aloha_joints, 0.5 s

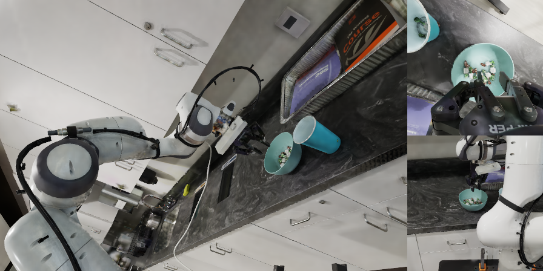R joints -5 25 14 -114 -3 138 -21, 594 103 143, -4 6 -100, -49 87 7, 38. Camera 73 -539 541, 57 80 -21, 24 -40 -88
[-0.079, 0.441, 0.239, -1.994, -0.047, 2.401, -0.369, 0.43]

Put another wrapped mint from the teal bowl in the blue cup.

[-0.066, 0.508, 0.255, -1.973, -0.032, 2.432, -0.376, 0.44]
